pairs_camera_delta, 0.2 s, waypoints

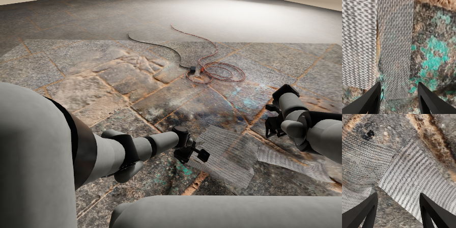R 464 96 766, -1 70 71, 100 -5 7, 51. L 65 213 811, 3 71 70, -49 62 -61, 45. Base. Camera 755, 2 -70 -72

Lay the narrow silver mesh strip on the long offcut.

R: position x=+0 y=+0 z=+0 rotation rx=+0.1 ry=-0.1 rz=+0.0 grip=+1 | L: position x=-1 y=+3 z=+3 rotation rx=-0.1 ry=-0.1 rz=+0.0 grip=+1 | base forward=+0 left=+0 turn_left=+0.0
